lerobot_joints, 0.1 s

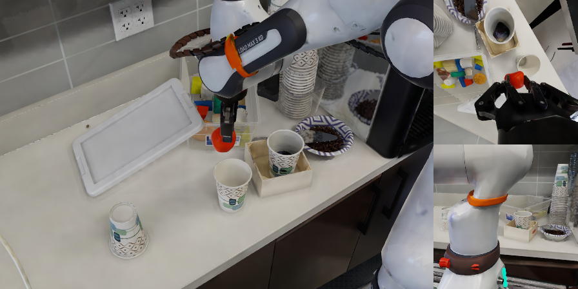R joints 17 2 -10 -137 2 138 -47, 486 79 187, -1 1 -100, -80 60 2, 40. Camera -212 526 1021, 59 -35 -73, -51 -86 0
{"j1.pos": 17.4, "j2.pos": 1.8, "j3.pos": -9.7, "j4.pos": -137.0, "j5.pos": 2.3, "j6.pos": 137.6, "j7.pos": -46.9, "grip.pos": 45}

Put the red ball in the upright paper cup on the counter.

{"j1.pos": 18.3, "j2.pos": -5.2, "j3.pos": -8.6, "j4.pos": -144.8, "j5.pos": -0.5, "j6.pos": 139.4, "j7.pos": -42.2, "grip.pos": 2}
